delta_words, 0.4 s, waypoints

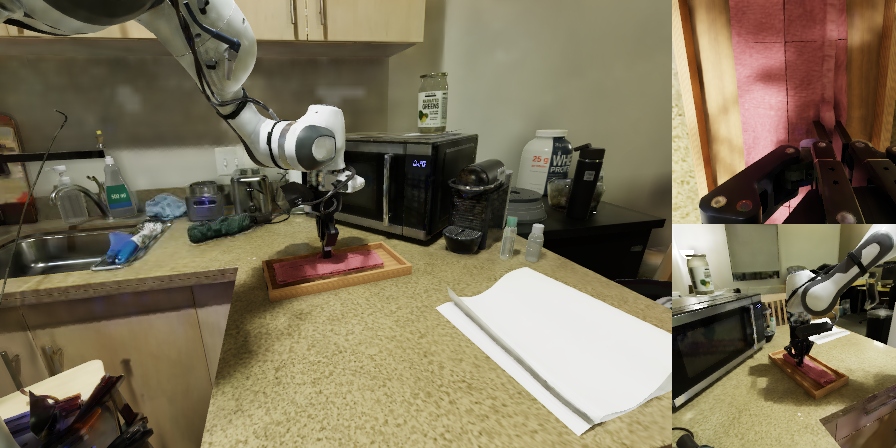R -34 331 717, -4 100 0, -28 -2 96, 9. Camera 375, -1 33 94, 100 3 0

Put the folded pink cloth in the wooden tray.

R right 8 down 7 away 9 tipnear 1 cw 1 tipright 2 close 9
